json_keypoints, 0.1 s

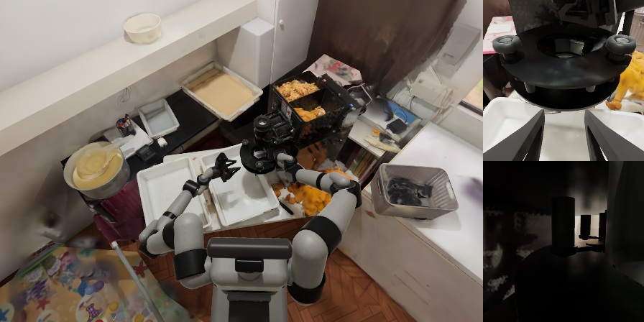R 618 -120 313, 93 11 -35, -14 99 -5, 30. L 516 68 262, 49 -84 -23, -86 -51 0, 39. Camera -146 0 1324, 54 4 -84, 3 -100 -2
{"right": {"points": [506.3, -133.3, 354.7, 621.6, -144.5, 314.6, 614.5, -94.7, 311.8]}, "left": {"points": [457.3, 168.7, 290.5, 490.5, 53.0, 262.5, 541.7, 83.0, 262.2]}}

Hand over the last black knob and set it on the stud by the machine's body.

{"right": {"points": [505.0, -131.2, 354.0, 620.8, -150.3, 314.2, 613.3, -89.0, 310.8]}, "left": {"points": [457.2, 168.7, 290.4, 490.2, 52.7, 262.7, 541.9, 83.0, 262.4]}}
